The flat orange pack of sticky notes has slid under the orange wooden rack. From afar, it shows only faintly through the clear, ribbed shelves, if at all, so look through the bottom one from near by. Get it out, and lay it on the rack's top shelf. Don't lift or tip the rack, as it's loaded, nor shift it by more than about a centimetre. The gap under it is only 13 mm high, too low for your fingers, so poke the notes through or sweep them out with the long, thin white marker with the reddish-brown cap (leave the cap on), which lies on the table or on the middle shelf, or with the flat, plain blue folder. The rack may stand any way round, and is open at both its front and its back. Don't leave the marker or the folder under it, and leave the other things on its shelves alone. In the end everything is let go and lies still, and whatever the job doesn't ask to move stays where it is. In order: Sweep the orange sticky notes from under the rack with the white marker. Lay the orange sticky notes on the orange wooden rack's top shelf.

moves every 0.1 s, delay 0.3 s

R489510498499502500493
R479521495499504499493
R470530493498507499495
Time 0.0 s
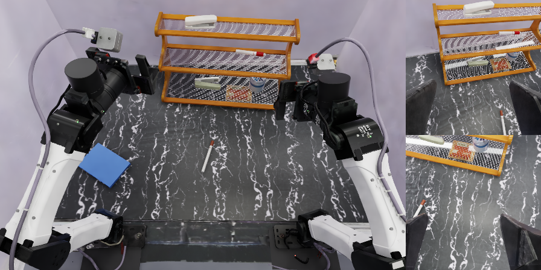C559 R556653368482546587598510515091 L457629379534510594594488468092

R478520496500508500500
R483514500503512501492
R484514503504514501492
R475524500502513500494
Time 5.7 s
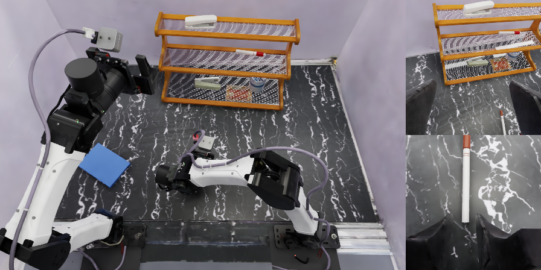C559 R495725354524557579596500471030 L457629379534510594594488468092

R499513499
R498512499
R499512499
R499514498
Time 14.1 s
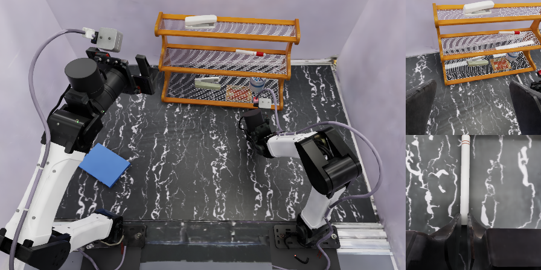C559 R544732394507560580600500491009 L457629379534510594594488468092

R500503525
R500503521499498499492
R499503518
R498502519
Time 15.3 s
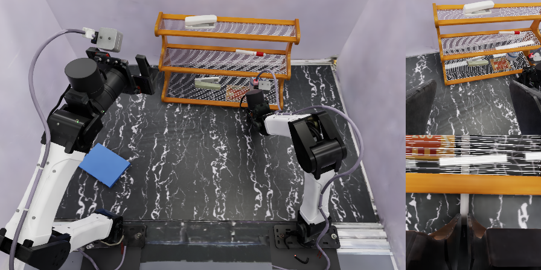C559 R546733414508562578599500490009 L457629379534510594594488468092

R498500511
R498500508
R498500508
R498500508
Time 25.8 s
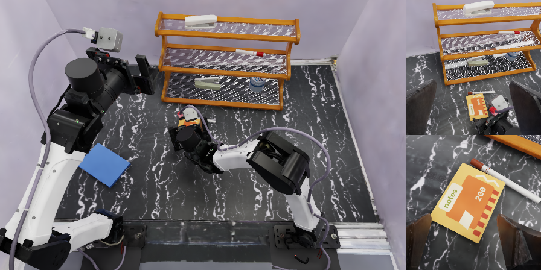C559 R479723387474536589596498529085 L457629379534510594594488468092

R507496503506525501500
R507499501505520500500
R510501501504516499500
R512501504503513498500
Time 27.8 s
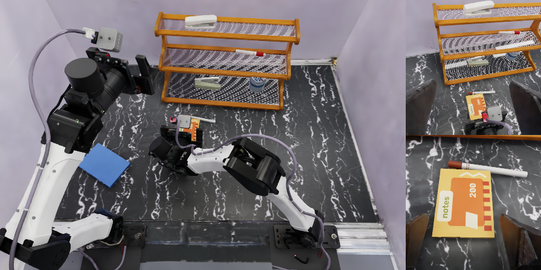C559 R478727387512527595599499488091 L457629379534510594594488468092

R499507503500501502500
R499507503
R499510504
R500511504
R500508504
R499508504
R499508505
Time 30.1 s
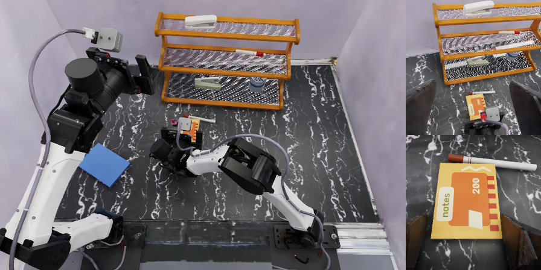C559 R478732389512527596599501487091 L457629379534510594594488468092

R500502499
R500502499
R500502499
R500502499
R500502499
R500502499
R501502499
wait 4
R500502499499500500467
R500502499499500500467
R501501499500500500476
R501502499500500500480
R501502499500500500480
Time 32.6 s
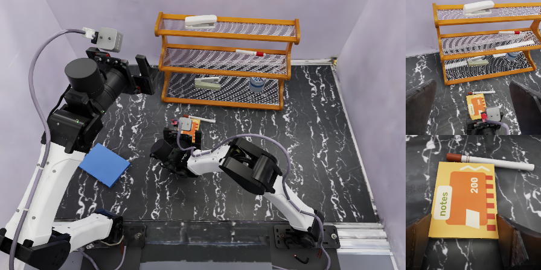C559 R478732388512528595599500487079 L457629379534510594594488468092

R500464502505501504490
R501476502504501502490
R500477502504502503490
R499475503505502504490
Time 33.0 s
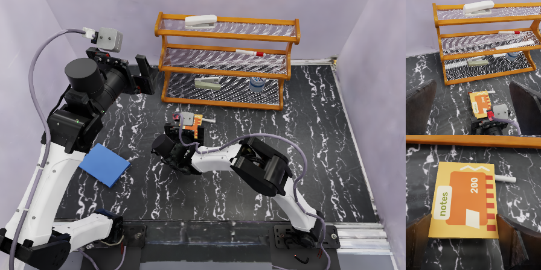C559 R481722387512527595599498488079 L457629379534510594594488468092

R499476503505502504490
R499477503504502504490
R499481503504502503490
R499489503503502502490
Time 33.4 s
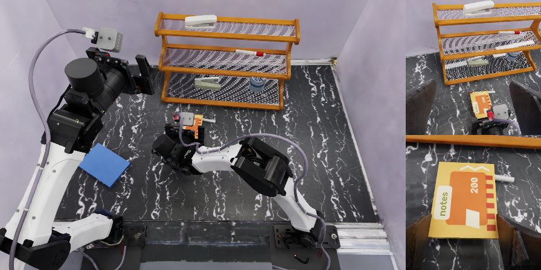C559 R482721386512527595599497489079 L457629379534510594594488468092

R499495502
R498498502
R497499502
R498500501
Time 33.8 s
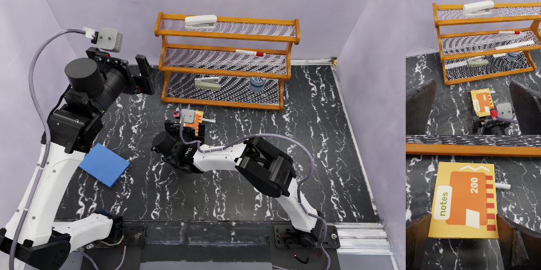C559 R482716387512525596599499488079 L457629379534510594594488468092

R499502501
R500504500
R500504500
R500505499
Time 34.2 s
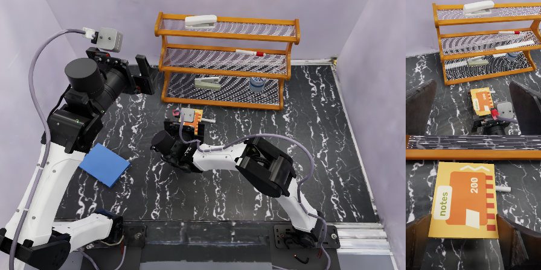C559 R481715387513524596599501487079 L457629379534510594594488468092

R500504499
R500504499
R500504500
R500504500
R500504500
R500504500
R500504499
R512483504
R523463510501499499490
R534443513
R541425516
R540418516502497502490
R539425513501496500490
R538437513500495497490
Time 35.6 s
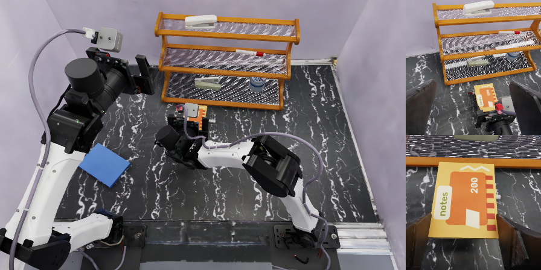C559 R485711389513524596599498487080 L457629379534510594594488468092

R537444515498494495490
R537446521498494495490
R537441525499493496490
R537437528500493498490
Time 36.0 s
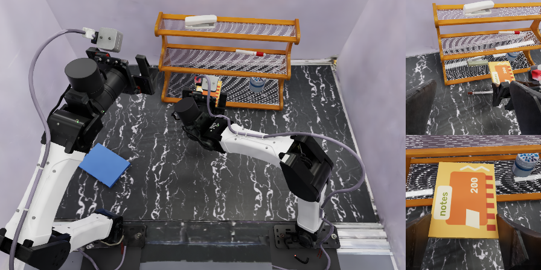C559 R500683397514519597599504485080 L457629379534510594594488468092

R537437530500493498490
R535441531500492499490
R534445532499492498490
R528460531498491498490
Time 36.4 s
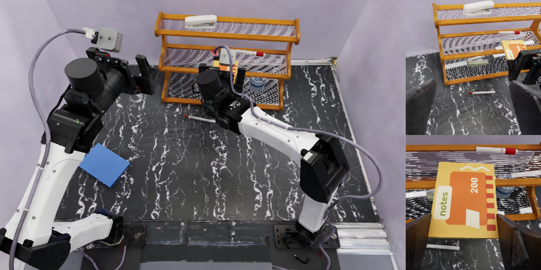C559 R513668407515519597599501484080 L457629379534510594594488468092

R521473531497491498490
R512491530495491497490
R507506534493491496490
R506509537493492497490
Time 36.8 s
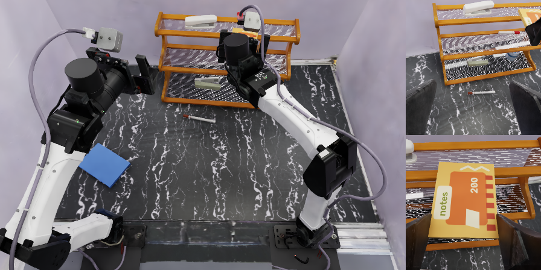C559 R527648418515516598599504484080 L457629379534510594594488468092

R506506535495492498490
R507505537496493499490
R508506537497494500490
R505505536497494500490
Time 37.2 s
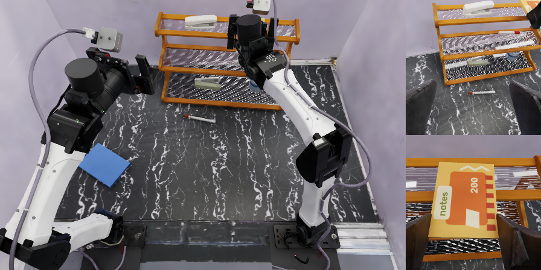C559 R532647430513520597599501486080 L457629379534510594594488468092

R503513529496494500490
R501518521495494500490
R499519514495494500490
R497511509497494501490
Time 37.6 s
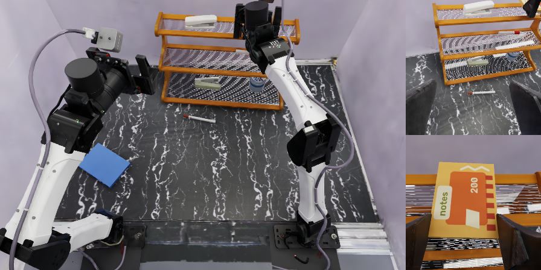C559 R537648442513522597599501487080 L457629379534510594594488468092

R495507506499495501490
R495505504500495501490
R495506504500496502490
R495508504500496502490
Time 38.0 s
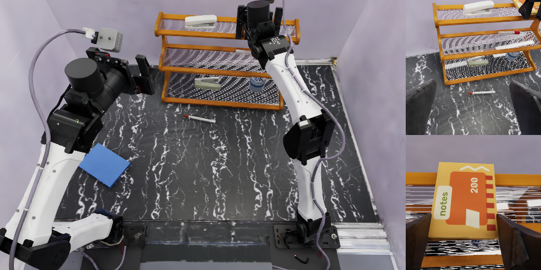C559 R539655447512527595599499488080 L457629379534510594594488468092

R496509504500496502490
R496510504500496502490
R496508502500496502490
R496507500499496501490
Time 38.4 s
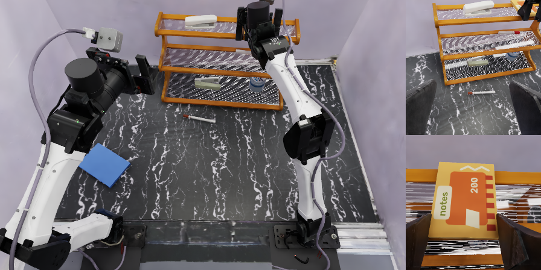C559 R539657447511529595599499489080 L457629379534510594594488468092

R496506498498496501490
R496506497497496501490
R496506497497497501490
R496506497497497501490
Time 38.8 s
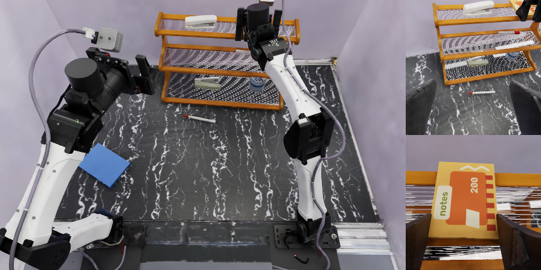C559 R539658449510527596599500489080 L457629379534510594594488468092

R497506497497497501490
R497506497497497500490
R497506496497497500490
R498505496498498500490
R498506496
R499505497
R500505498
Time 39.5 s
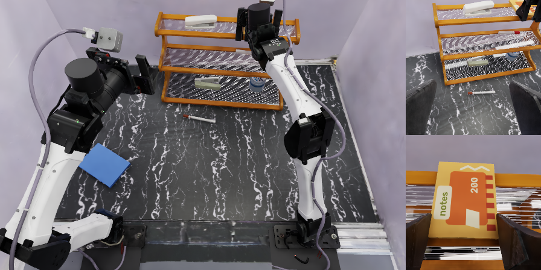C559 R539658449509527596600501491080 L457629379534510594594488468092

R501505499
R501505499
R501505499
R501505499
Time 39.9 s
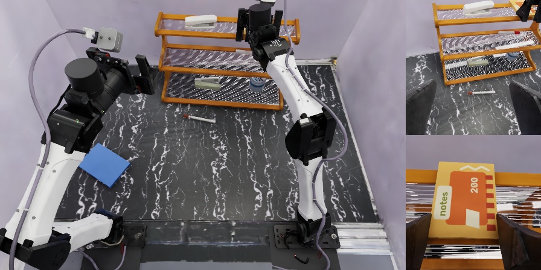C559 R539658449508527596600501492080 L457629379534510594594488468092

R501505499
R501505499
R501504500
R501504500
R500503500
R500503500
R500503500
R500503500
R500503500
R500503500499500500514
R500503500499500500514
R500503500499500500512
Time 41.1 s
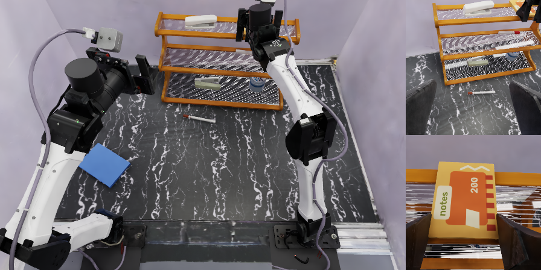C559 R539658448508527596600501492080 L457629379534510594594488468092

hold
hold
hold
hold
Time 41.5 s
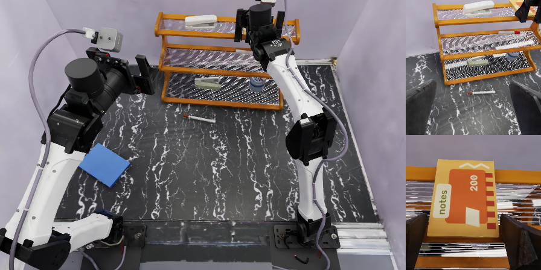C559 R539659448508529595600501491091 L457629379534510594594488468092

R499492501502500499500
R499484500504500499500
R499474494507500499500
R498464488510500499500
R497459476512500499500
R496454466512500499500
R494452465513500499500
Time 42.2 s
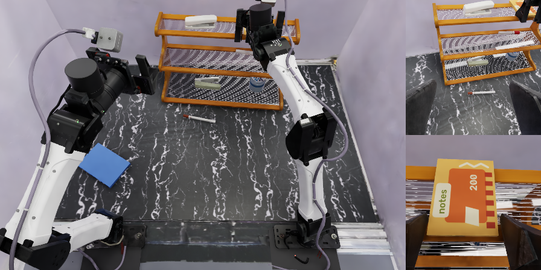C559 R539659448508529595600501491091 L457629379534510594594488468092

R493452470514500501500
R496451477515501503500
R499448481517502504500
R499442484519502506500
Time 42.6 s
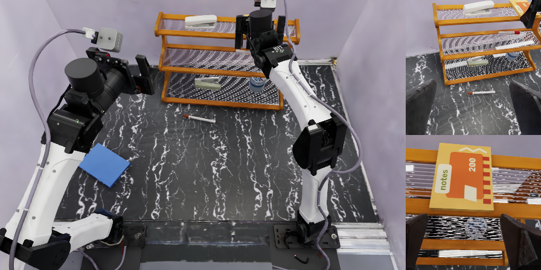C559 R539658438508530595600496493091 L457629379534510594594488468092

R498440487519502506500
R497440489520502507500
R497442491519502507500
R497446491518502507500
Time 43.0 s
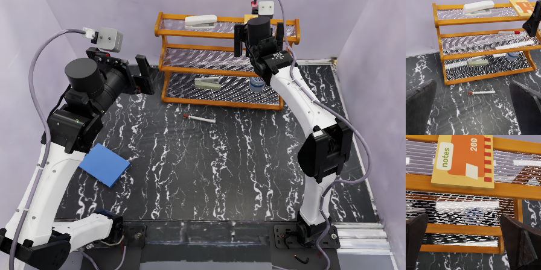C559 R539659432508532594600493494091 L457629379534510594594488468092

R497446491518501507500
R497447492518501507500
R498447495518502507500
R498446498518502507500
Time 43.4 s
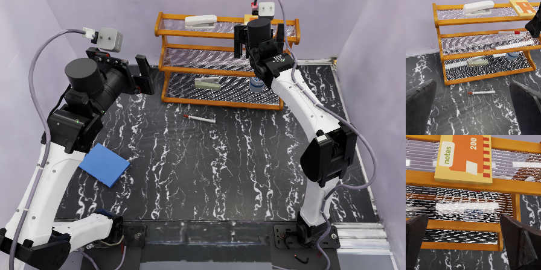C559 R538657429508531595600493494091 L457629379534510594594488468092

R498447500518502507500
R498448500518501507500
R498448500518501507500
R498450500517501507500
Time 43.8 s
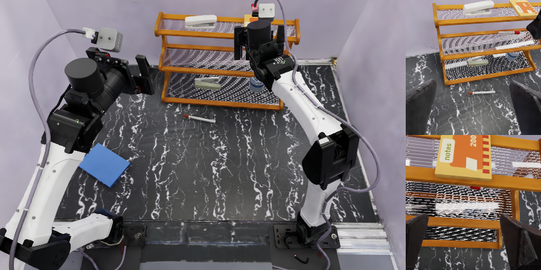C559 R538657427508530595600493494091 L457629379534510594594488468092

R498459501515501506500
R498473504511501505500
R497485506507500503500
R497495505503500502500
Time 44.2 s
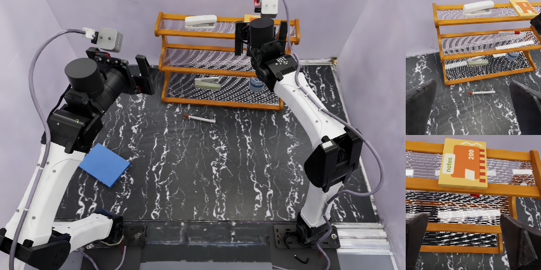C559 R538649426508523597600496492091 L457629379534510594594488468092

R497499504
R498502503
R498503503
R498503503
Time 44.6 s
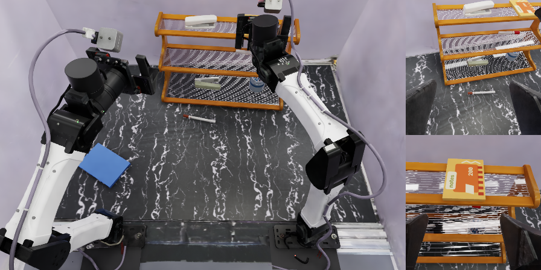C559 R538644427509515598600500491091 L457629379534510594594488468092

R498503502
R498505502
R499507502
R499506501
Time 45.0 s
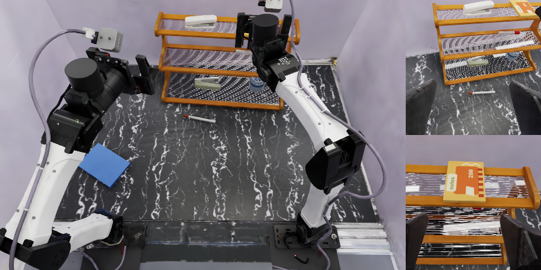C559 R538642427508514599600501491091 L457629379534510594594488468092

R499505500
R500502499
hold
hold
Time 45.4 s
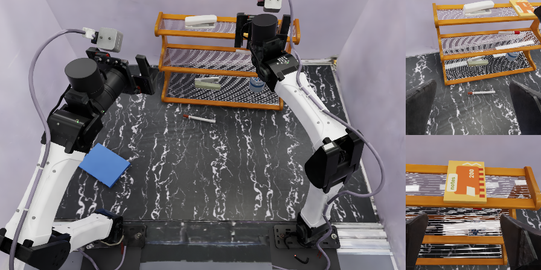C559 R538643428509515599600500491091 L457629379534510594594488468092

hold
hold
hold
hold
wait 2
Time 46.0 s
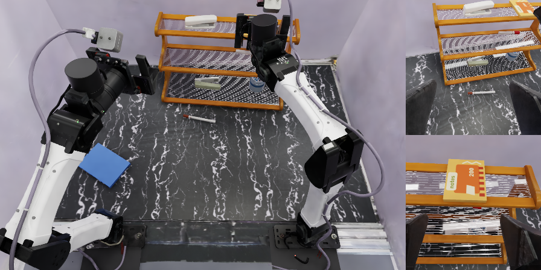C559 R538644428509516598600500491091 L457629379534510594594488468092

hold
hold
hold
hold
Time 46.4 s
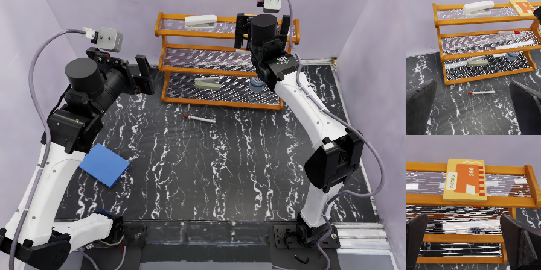C559 R538644428509516598600500491091 L457629379534510594594488468092

hold
hold
hold
hold
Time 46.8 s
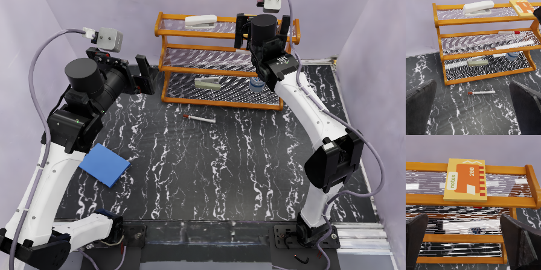C559 R538644428508516598600500492091 L457629379534510594594488468092

hold
hold
hold
hold
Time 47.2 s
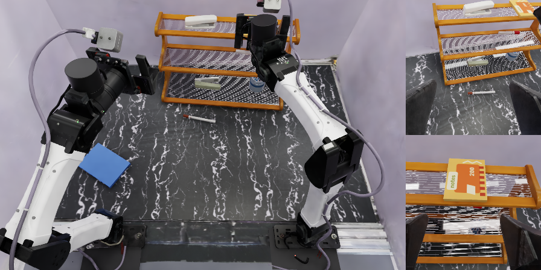C559 R538644428508516598600500492091 L457629379534510594594488468092

done
